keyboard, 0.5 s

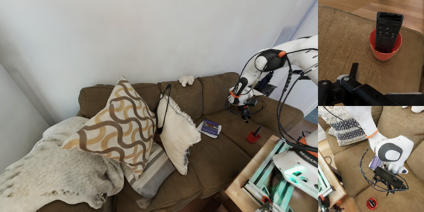R 857 593 685, 47 74 -48, -73 2 -68, 89. Camera 796, 3 57 82, 100 -5 0

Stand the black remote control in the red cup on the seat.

-
